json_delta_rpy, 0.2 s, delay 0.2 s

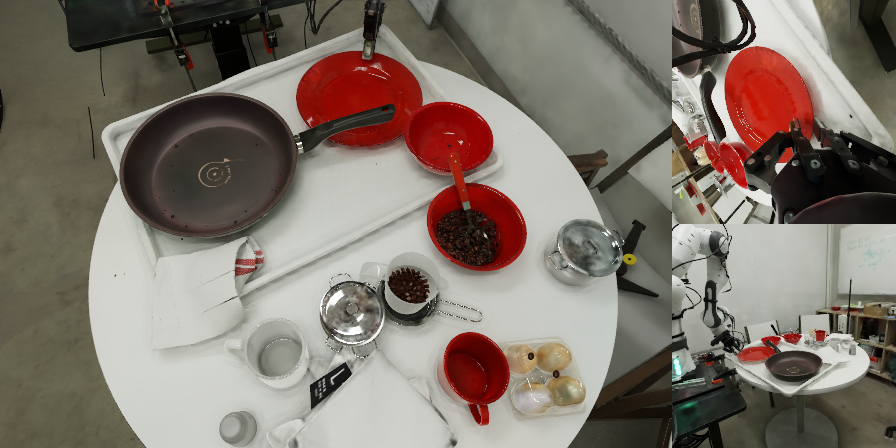R 337 272 33, 46 -28 -84, -73 43 -54, 28. Camera 1028 -34 688, -43 15 -89, 31 95 1

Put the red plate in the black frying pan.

{"arm": {"position": {"x": -0.9, "y": 0.4, "z": -0.5}, "rotation": {"roll": 0.0, "pitch": 0.1, "yaw": 0.1}, "grip": 0.27}}
